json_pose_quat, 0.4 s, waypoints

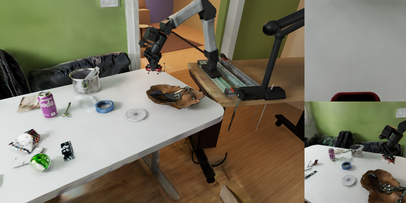R 400 66 128, 44 -14 -89, -32 -95 -1, 46. Camera 566 1168 566, -12 -85 -52, -99 14 0
{"arm": {"position": [0.400, 0.066, 0.128], "rotation": [0.033, 0.959, -0.157, 0.234], "gripper": 0.046}}

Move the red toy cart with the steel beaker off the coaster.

{"arm": {"position": [0.432, 0.035, 0.089], "rotation": [0.031, 0.960, -0.130, 0.244], "gripper": 0.002}}
